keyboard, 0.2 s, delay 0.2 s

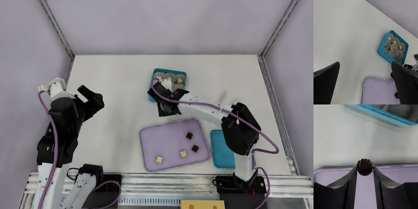R 16 876 469, -8 86 51, 99 0 16, 27. L -265 653 396, -8 37 92, 85 -46 26, 86. Camera 965, -3 86 50, 100 3 0

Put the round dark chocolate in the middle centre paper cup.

R> d3 r7 w26 q1 x13
